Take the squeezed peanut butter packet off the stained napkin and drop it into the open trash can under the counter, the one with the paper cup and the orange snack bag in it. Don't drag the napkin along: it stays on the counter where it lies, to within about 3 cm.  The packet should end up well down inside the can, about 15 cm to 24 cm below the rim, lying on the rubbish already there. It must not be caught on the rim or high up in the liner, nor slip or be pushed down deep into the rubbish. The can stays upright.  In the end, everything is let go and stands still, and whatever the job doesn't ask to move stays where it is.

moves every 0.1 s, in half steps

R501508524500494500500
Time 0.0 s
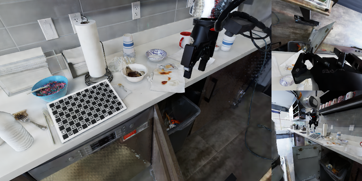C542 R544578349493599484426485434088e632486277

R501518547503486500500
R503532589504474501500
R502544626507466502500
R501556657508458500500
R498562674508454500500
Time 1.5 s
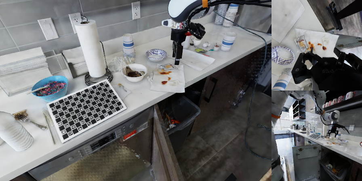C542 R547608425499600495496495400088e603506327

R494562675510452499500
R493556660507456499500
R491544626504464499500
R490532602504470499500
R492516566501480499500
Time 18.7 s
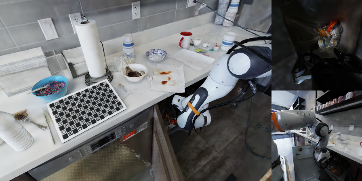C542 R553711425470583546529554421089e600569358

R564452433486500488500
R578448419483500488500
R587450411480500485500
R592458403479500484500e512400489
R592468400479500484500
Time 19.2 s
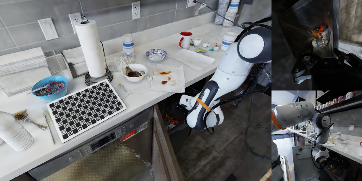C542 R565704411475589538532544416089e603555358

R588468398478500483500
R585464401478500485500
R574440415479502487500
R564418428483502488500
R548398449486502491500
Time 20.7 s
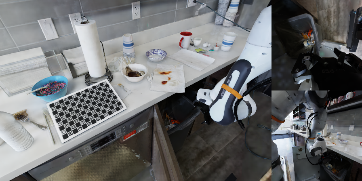C542 R582681389484596524536529411089e609523347

R496496513
R497498511
R497500508
R499504504
R499504501
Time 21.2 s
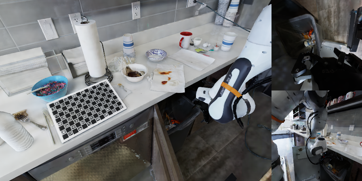C542 R582680391484596524535528411089e609522347

R499504499
R499504499
R499504499
R499504499
R499504499
R499504499
R499504499
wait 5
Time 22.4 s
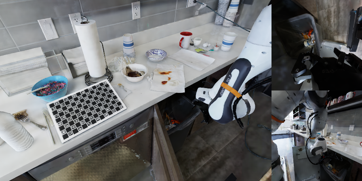C542 R582681390484596524535528411089e609522347

hold
hold
hold
hold
hold
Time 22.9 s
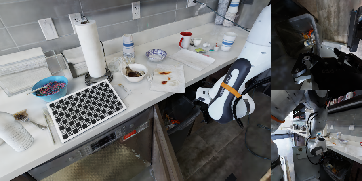C542 R582681390484596524535528411089e609523347

hold
hold
hold
hold
hold
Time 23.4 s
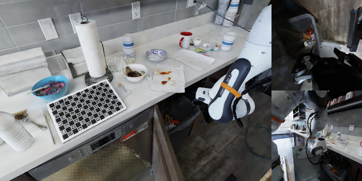C542 R582681390484596524535528411089e609523347

done
